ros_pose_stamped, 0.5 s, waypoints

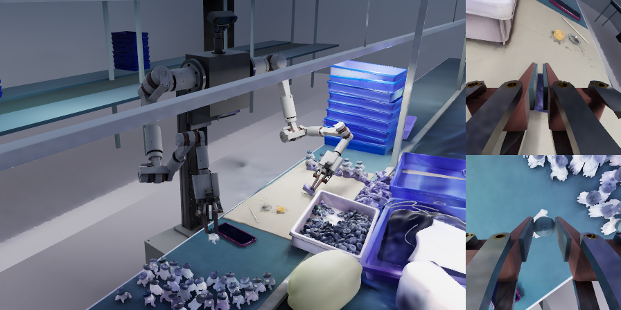R 608 -565 122, 33 -16 -93, -42 -91 1, 27. L 578 92 60, 1 -83 -56, -90 -25 36, 6. Base. Camera 1627 -1484 892, -66 67 -34, 71 71 0
right_pose: {position: {x: 0.6077, y: -0.5654, z: 0.1219}, orientation: {x: 0.959, y: -0.212, z: 0.180, w: 0.044}}
right_gripper: {position: 0.0273}
left_pose: {position: {x: 0.5779, y: 0.0919, z: 0.0601}, orientation: {x: 0.748, y: -0.469, z: 0.251, w: 0.396}}
left_gripper: {position: 0.0062}
base: {forward: 0.0000, left: 0.0000, turn_left: 0.000}

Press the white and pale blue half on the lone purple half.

right_pose: {position: {x: 0.6078, y: -0.5651, z: 0.1221}, orientation: {x: 0.960, y: -0.212, z: 0.180, w: 0.043}}
right_gripper: {position: 0.0000}
left_pose: {position: {x: 0.5714, y: 0.0382, z: 0.0705}, orientation: {x: 0.647, y: -0.488, z: 0.400, w: 0.428}}
left_gripper: {position: 0.0000}
